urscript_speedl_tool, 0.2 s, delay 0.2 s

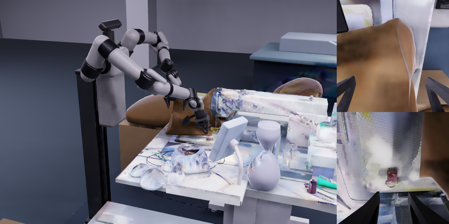R 209 779 1831, 35 94 5, 16 -11 98, 36. L 46 681 1937, -3 100 0, -94 -2 33, 89. Camera 843, 0 34 94, 100 0 0

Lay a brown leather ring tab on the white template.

speedl(in_tool([-0.001, -0.017, -0.061, -0.01, 0.04, 0.00]), a=5) # right
rq_move(129) # right
speedl(in_tool([0.000, 0.000, 0.000, 0.00, 0.00, 0.00]), a=5) # left
rq_move(2) # left
